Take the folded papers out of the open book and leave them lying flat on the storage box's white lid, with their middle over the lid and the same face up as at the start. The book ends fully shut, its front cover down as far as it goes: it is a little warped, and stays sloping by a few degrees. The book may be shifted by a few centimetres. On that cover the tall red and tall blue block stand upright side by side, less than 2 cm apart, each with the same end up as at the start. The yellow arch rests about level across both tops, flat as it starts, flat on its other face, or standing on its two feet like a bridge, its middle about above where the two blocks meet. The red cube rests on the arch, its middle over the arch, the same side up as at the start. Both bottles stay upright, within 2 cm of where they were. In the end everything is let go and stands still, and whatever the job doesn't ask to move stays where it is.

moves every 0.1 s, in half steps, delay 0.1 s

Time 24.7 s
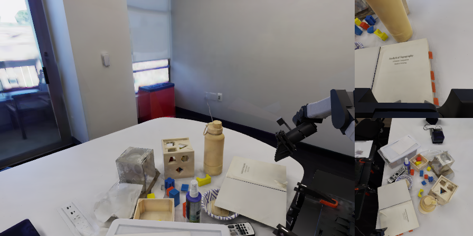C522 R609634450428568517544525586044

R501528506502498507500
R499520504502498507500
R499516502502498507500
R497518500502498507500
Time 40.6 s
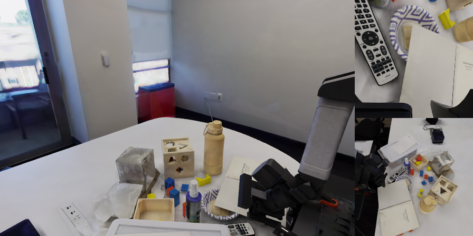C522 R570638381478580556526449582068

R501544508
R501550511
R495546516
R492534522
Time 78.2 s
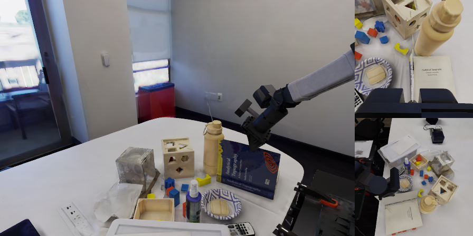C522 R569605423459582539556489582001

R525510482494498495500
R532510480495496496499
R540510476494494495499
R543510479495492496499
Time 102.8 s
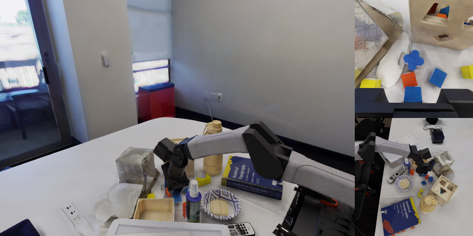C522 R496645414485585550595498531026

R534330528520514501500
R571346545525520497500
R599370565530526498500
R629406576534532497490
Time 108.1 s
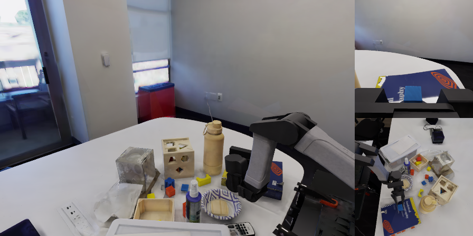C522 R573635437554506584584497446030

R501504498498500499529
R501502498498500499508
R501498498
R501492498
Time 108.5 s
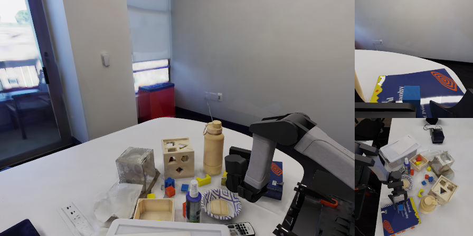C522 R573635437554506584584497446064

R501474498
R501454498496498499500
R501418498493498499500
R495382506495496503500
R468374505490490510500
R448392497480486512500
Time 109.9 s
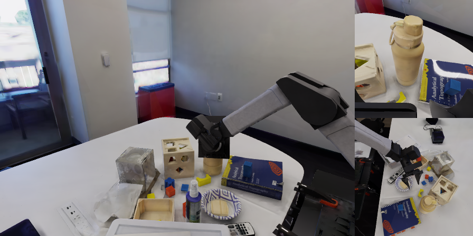C522 R534616430523555580597491478064

R420594355402464503500
R424576358408466505500
R434558372420470507500
R440544384428474506500
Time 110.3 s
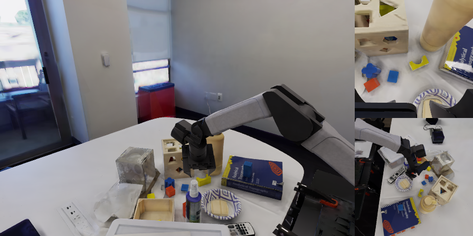C522 R518628415507584554600491500064

R456534399439478505500
R465528410446480503500
R481522422456484500500
R488516436464486499500
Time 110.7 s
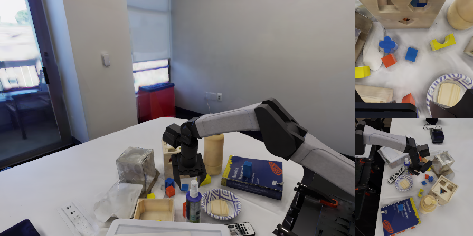C522 R508633405498595533599498512064

R498510449476490498500
R503506461483494496500
R502504468487496497500
R500502474491496498500
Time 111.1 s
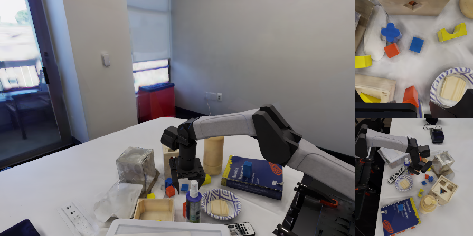C522 R507634401498597524599499515064

R501504477493496499500
R499504479493496499500
R500504482493498499500
R499498489
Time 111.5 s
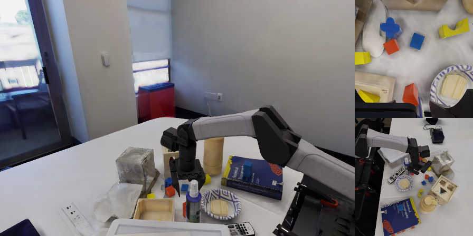C522 R508634399498598522599498516064

R501498496
hold
hold
hold
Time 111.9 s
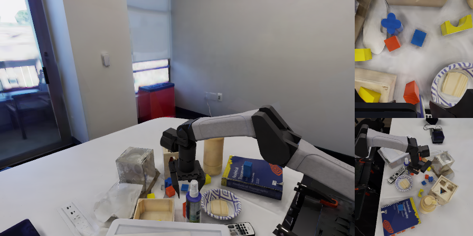C522 R507635398498598520599499517064

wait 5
R502504501
R503510500497500500500
R503516500
R500518497494500501500
R499524494
R499530494493500499500
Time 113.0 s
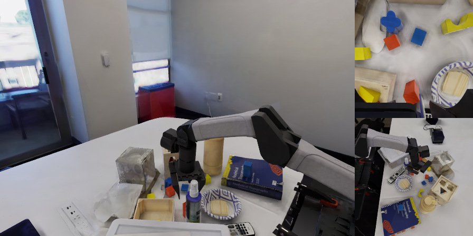C522 R507635397498598519599499517064

R501528496493500499500
R501528496493500499500
R502526494493500499500
R501524496493500499500
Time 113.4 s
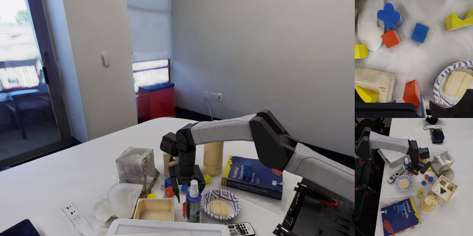C522 R507639396498599516599499517064

R501522498
R501524498493500499500
R504524498494500498500
R503528497493500499500
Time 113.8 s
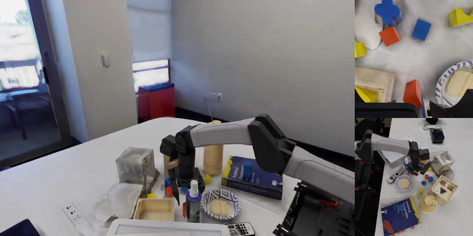C522 R507641395498599513599499517064

R508524496493500496500
R507516498
R506510502
R511506499
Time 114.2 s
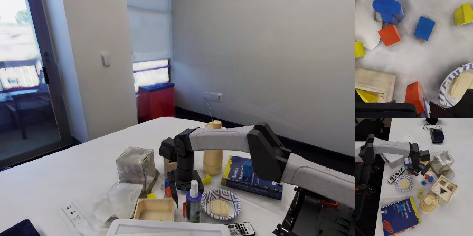C522 R506643395498599511598499517064

R509506502
R506508502
R505508504
R505508504
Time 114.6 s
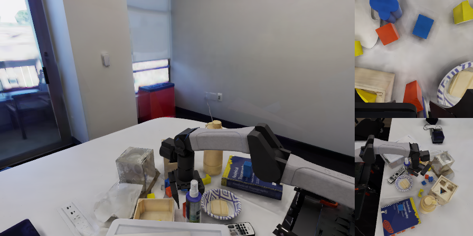C522 R507643395499599510599499517064

R503504500
hold
hold
R497498500
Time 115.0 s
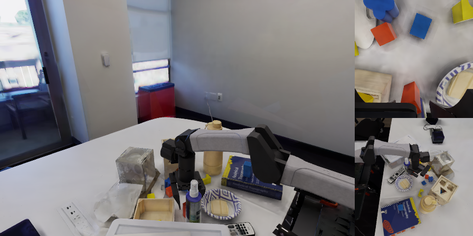C522 R508645395501600509599498517064

R492492504
R491490505
R491488505
R492488504
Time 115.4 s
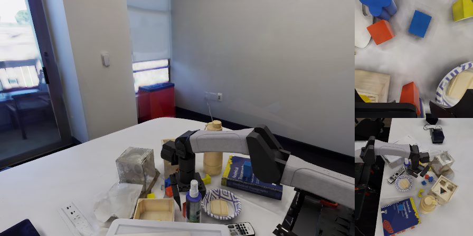C522 R508646395501600509599498517064

R492488504
R493490502
R493490502
R496492502
R496492502
R497492503
R497494500
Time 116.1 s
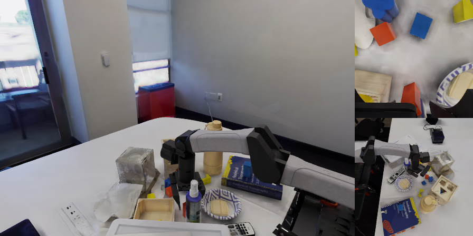C522 R508645395500599510599499517064

R503498497
R507502495
R505502497
R507502495498500499460
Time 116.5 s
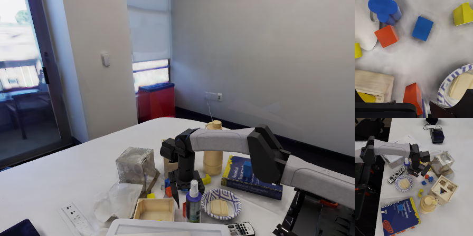C522 R507644396499599511599499517064

R504502495498500499460
R501500498500500500469
R491494508503500505485
R491494508505500504486
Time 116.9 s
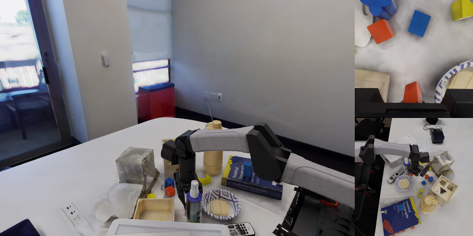C522 R509645394501600509599498517033

R493494505503500503486
R495486503
R499476504
R499460504504500501490
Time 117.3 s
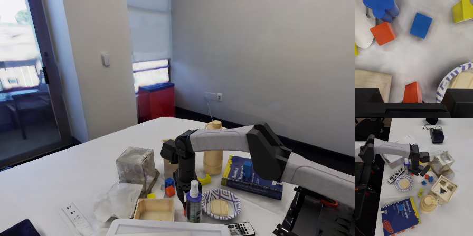C522 R508644395499599510599499517033

R503450500
R504440498504500498490
R503440503506502499490
R510446498
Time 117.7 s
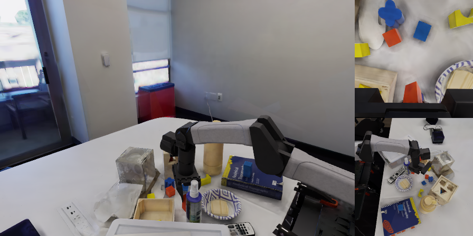C522 R506636396496599512599501517033

R515450494502502494490
R516460493502502491490
R516462493504500493490
R513468493504500493490
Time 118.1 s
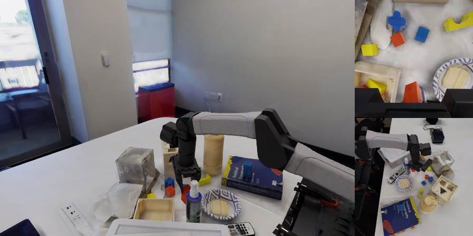C522 R506628396495599514599502517033

R511474493502500494490
R509486495502502494490
R508496494501502493490
R508498494501500493490
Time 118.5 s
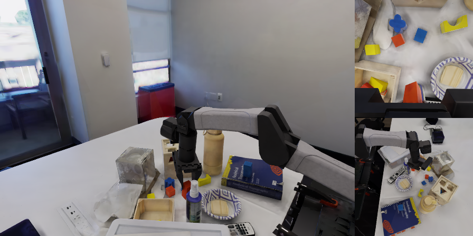C522 R507624396496599515599502517033

R507500495
R510518490499500492490
R516528487496500489490
R514526489498500490490
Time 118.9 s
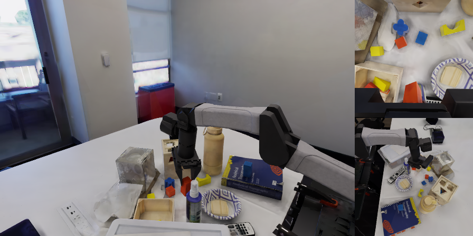C522 R506621397495599516599503517033

R509518492498502493490
R507516495
R499508502
R497506503
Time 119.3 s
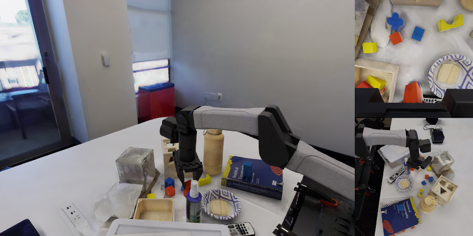C522 R508623395498599515599499517033

R499508502
R503508500
R504508498
R503508500
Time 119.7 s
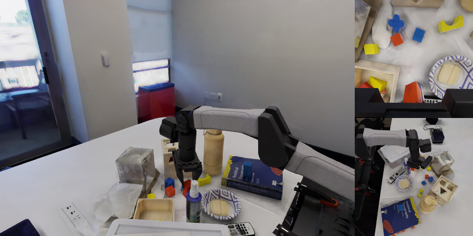C522 R507623396498599515599500516033

R503504500
hold
hold
hold
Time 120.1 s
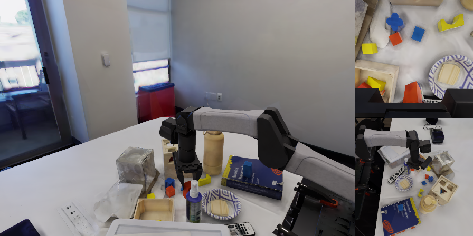C522 R508624396499599515599499516033

hold
R507490513503500503490
R514480524506500502490
R524450550515498504490
R523404586525498513490
R535368622535500518490
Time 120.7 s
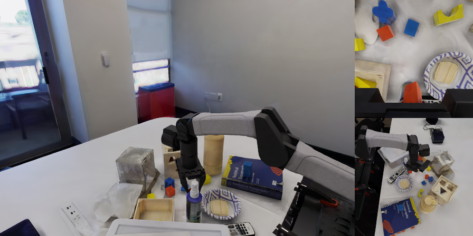C522 R512629395504599512598494517033

R547350642542500519490
R568366648541510516490
R587390640538520508490
R605426627529538503490
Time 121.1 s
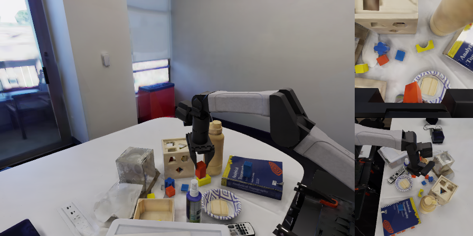C522 R521613414499596527599498511033

R617450619524552499490
R630464603520564498490
R636462596520574498490
R642458585520582498490
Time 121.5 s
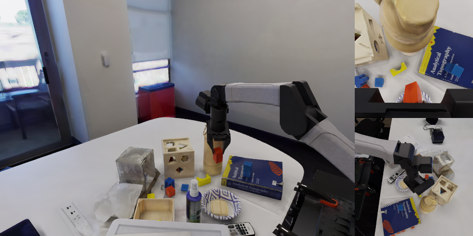C522 R541611431511594533599494484033

R646450578523586498490
R650452563521590496490
R654452551521592494490
R635470540514586499490
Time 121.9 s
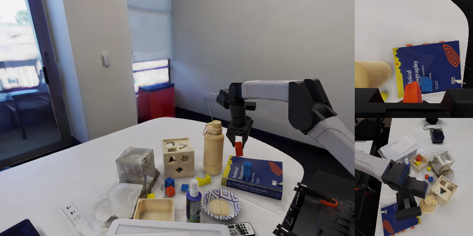C522 R565611442529591529582493443033

R614486534510578503490
R563524528500556516490
R525574513488538524490
R491602498479520529490
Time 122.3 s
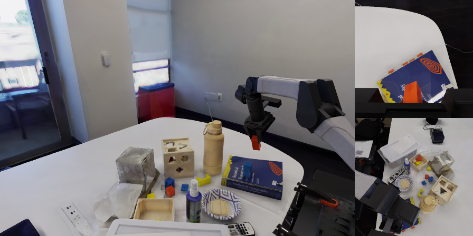C522 R583610450536591522555498417033

R473604489476508532490
R465572495484502529490
R467544502491502526490
R474518510499500520490
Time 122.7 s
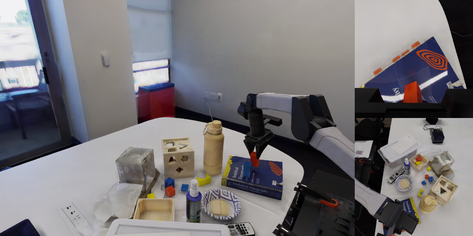C522 R582628447527596508550493414033

R482508509501500514490
R491502505502500510490
R495502506502500507490
R495492509503500505490
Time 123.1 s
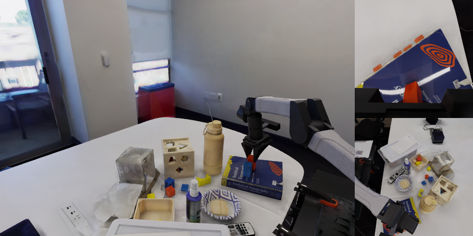C522 R580632447523597506551493414033

R495478516506500508490
R495478516508500506490
R494480513505500507490
R497482513506500505490
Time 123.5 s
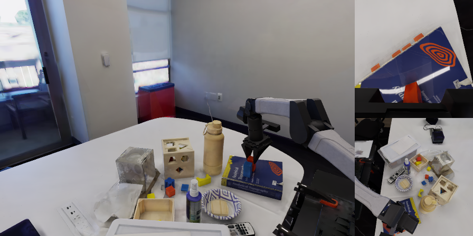C522 R580632447522597506551494414033

R498480512506500505490
R502486507
R501484506
R498480509
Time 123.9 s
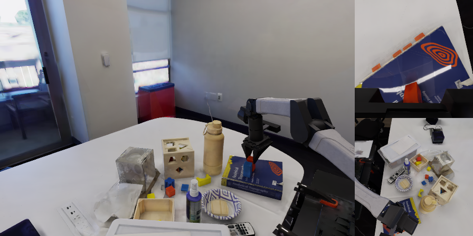C522 R580632447520598506550495414033

R496482507
R498486506
R499496502
R500504497
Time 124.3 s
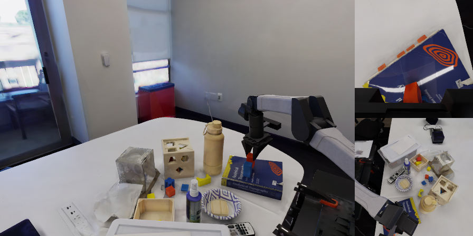C522 R580629449519598509550498413033

R499508494
R499508494
R499508494
R501508496
R501508496
R501508496
R501508496
R501508496
R501506496
R501506496
R500504497
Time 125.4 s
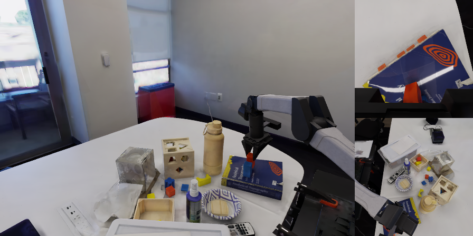C522 R580629449519598509550498414033

hold
hold
hold
R495502496501502498490
R490504490
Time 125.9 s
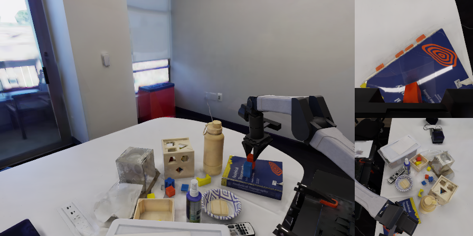C522 R580630448520598508550497414033

R490508484
R483498489507504498490
R484502497507504498490
R485506503507502498490
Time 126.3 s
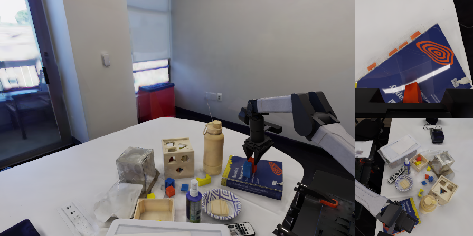C522 R580633444520598505550494414032

R491504508506502499490
R495504506
R496504505
R496504505
R498504506
R496504505
R498504506
R498504506
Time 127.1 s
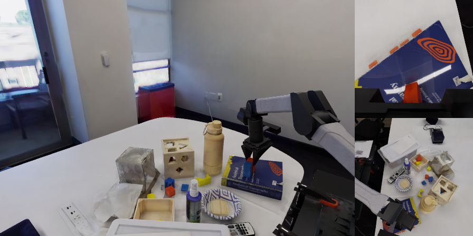C522 R579633444520598506550495413032

R498504506
R498504506
R499504504
hold
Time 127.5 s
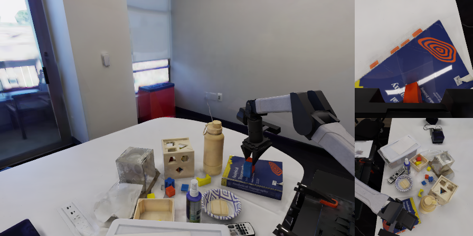C522 R578633445520598507549496413032

hold
hold
R503502500501500498540
R501502498501500498540
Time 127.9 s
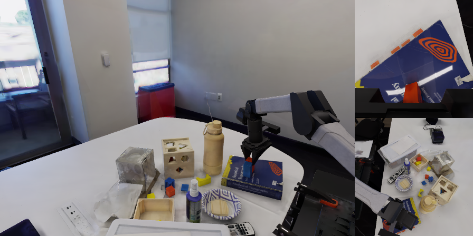C522 R578633445521598508549497413036

R501500498500500500533
R500488497499500502511
R500480497
R500476497
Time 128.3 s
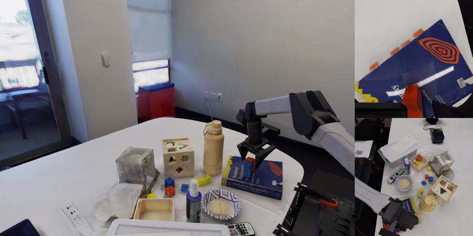C522 R578635445521597509549497413072

R500458497500496500500
R500440497
R500402500503490500500
R497366503508486499500
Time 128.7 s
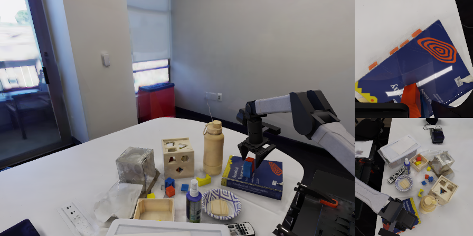C522 R578633445522597508549496413072

R490330502513474497500
R483310496517464495500
R450324485523444491500
R425348472528428484500
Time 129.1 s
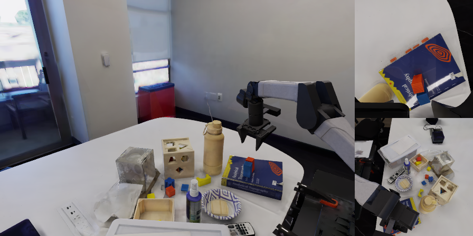C522 R575610448520596520558505418072

R400396465531416481500
R385434473536408481500
R384492490542408480500
R387530506548408482500
